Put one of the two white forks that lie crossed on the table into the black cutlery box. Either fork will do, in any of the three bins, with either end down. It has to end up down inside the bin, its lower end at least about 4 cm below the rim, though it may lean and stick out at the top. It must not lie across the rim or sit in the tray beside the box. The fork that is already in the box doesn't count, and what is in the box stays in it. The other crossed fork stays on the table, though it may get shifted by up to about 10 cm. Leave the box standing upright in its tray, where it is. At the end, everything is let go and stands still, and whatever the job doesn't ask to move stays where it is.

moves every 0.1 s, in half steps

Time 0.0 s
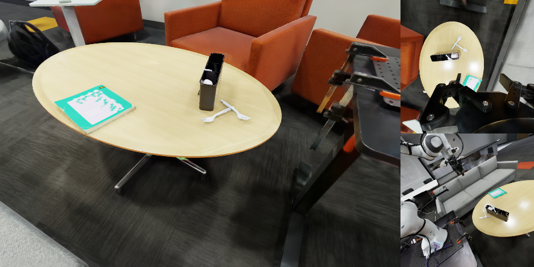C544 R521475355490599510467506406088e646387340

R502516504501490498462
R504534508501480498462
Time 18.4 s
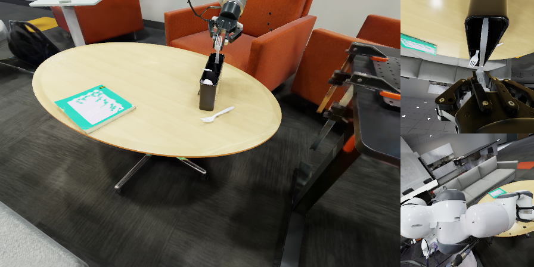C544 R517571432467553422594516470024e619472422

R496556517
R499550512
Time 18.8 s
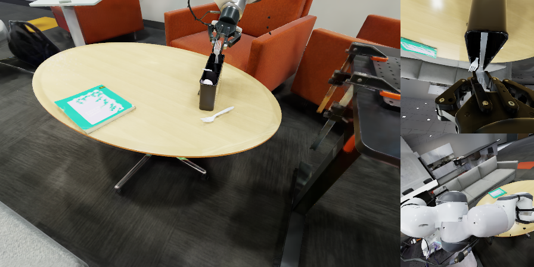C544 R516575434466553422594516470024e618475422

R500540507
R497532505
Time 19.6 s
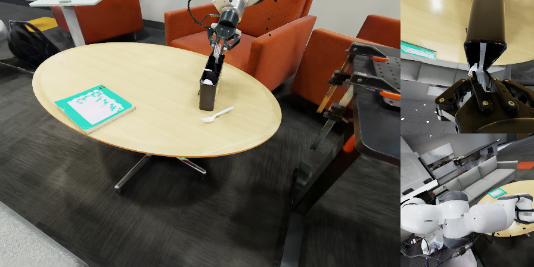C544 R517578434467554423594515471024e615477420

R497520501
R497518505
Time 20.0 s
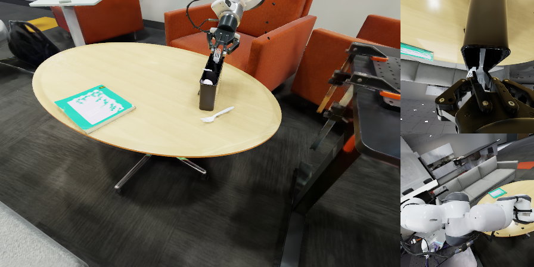C544 R516582432469554422595514473024e613480419

R499494519
R502492516
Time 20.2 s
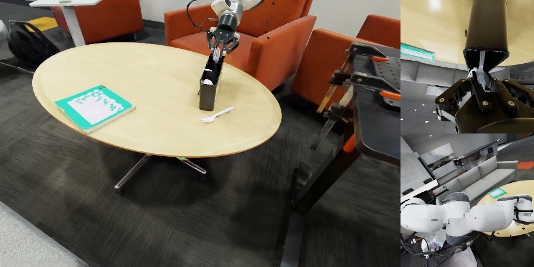C544 R516581434468554422595515472024e613481419

R501494506
hold
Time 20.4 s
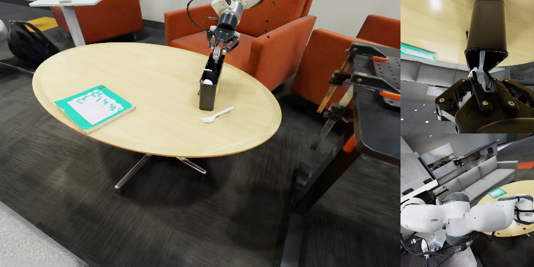C544 R516581435468554422595515472024e613481419

R501500496
R501500496
R501500496
R501500496
R501500496
R502500497
R502500497
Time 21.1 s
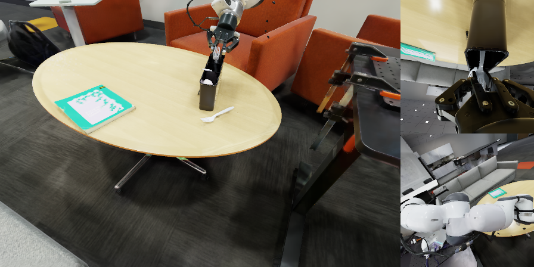C544 R516581435468554422595515472024e613481419

hold
hold
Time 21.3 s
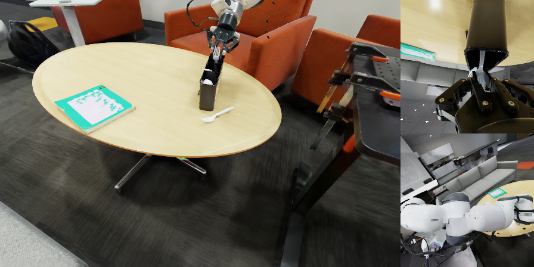C544 R516581434468554422595515472024e613481419

hold
hold
hold
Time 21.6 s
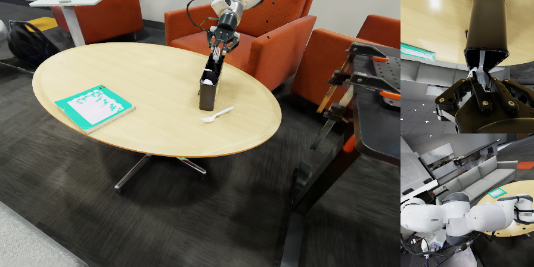C544 R516581434468554422595515472024e613481419

R501498503500500500540
R501496503500500500540
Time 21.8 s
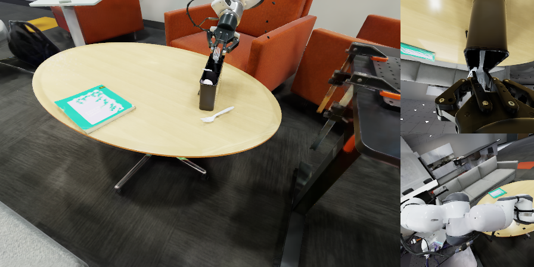C544 R516581434468554422595515472029e613481419

R502496504500500500540
R502494504500500500540
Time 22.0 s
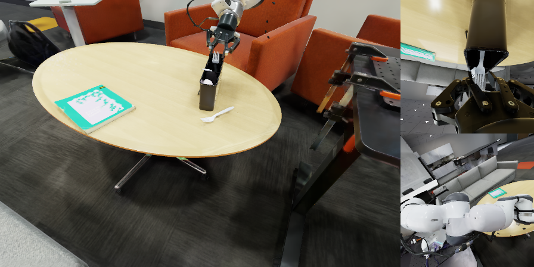C544 R516581435468554422595515472047e613481419

R505482513500500500540
R508468520500500500537
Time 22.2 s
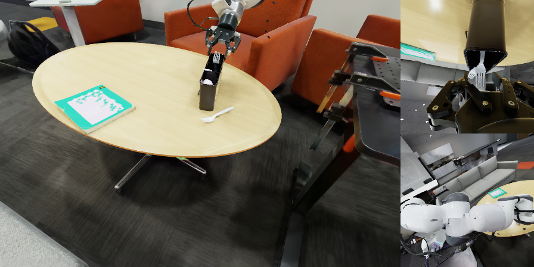C544 R517581435468554422595515472065e613480419

R516436540500498500528e501464506
R525408556498498499519e504456508
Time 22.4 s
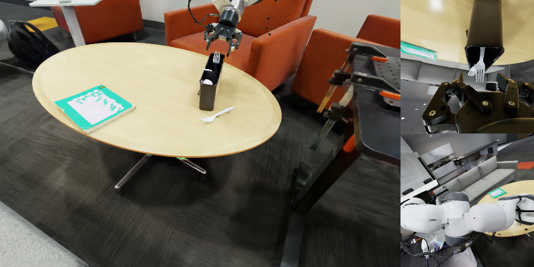C544 R517577438468554422595515471082e614479419

R531386572501498498510
R533376583
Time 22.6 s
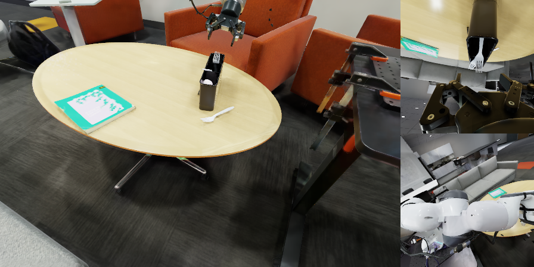C544 R520568443468554422595516472088e614475420

R524412560
R515450535
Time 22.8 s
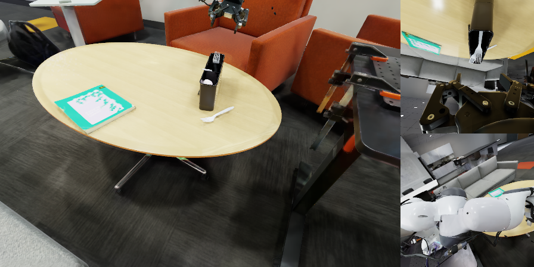C544 R522560449468554423595517473088e615472421

R503486509
R498504496496500495500
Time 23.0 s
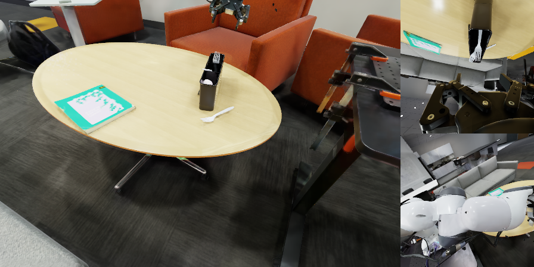C544 R523559449468555423595517473088e616471421

R496508495496502495500
R495508497
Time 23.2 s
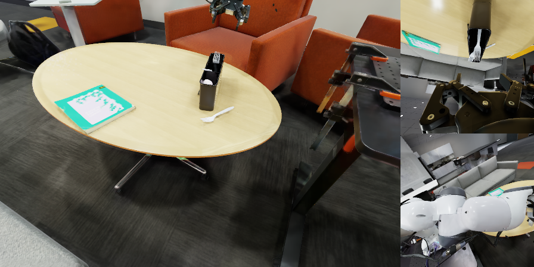C544 R523559449468554422595516473088e616471421

R493508500
R493504503
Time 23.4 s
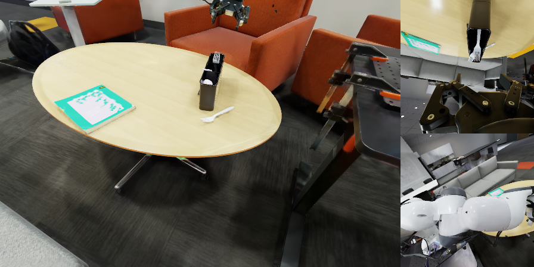C544 R523559448469554422595515472088e615471421

R495502504
R497500505
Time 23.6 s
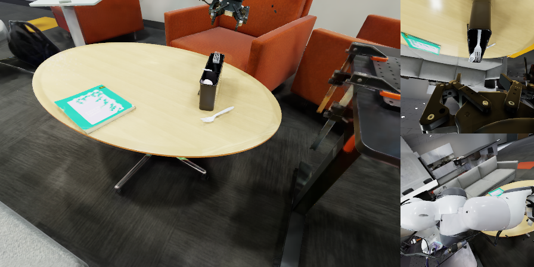C544 R522560449469554422595515472088e615472421

R499500504
hold
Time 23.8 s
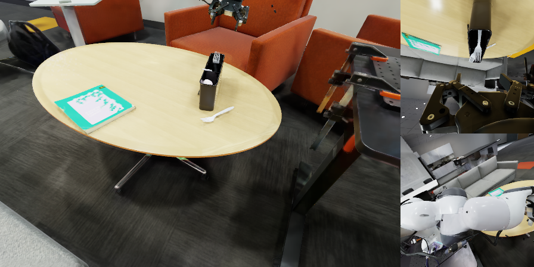C544 R522560449468554422595515472088e614473420

hold
hold
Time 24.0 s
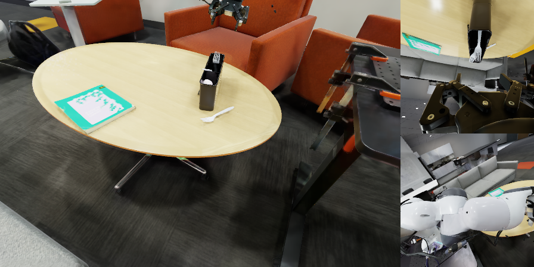C544 R522560449468554422595515472088e614473420

hold
hold
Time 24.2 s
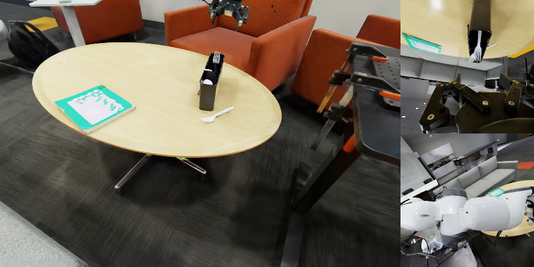C544 R522560449468554422595515472088e614473420

hold
hold
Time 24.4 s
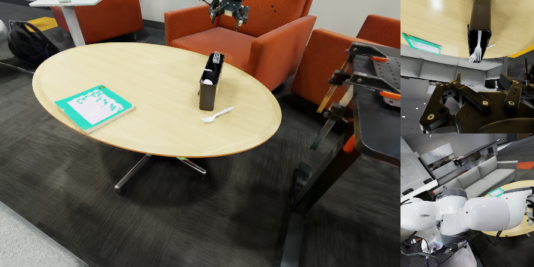C544 R522560449468554422595515472088e614473420

hold
hold
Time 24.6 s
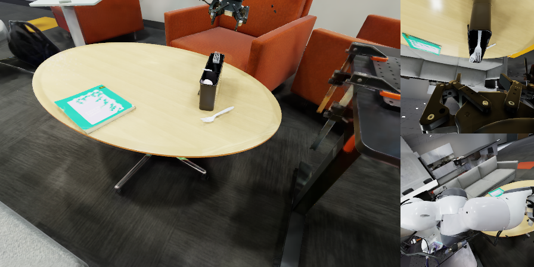C544 R522560449468554422595515472088e614473420

hold
hold
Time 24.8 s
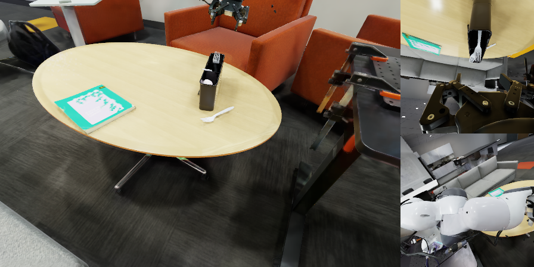C544 R522560449468554422595515472088e614473420

hold
hold
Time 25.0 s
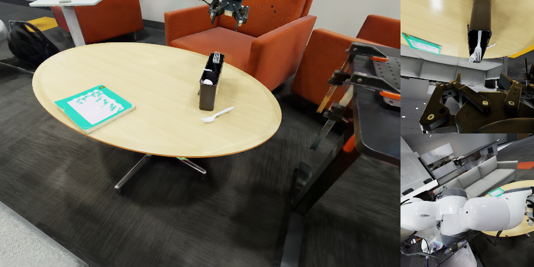C544 R522560449468554422595515472088e614473420

done
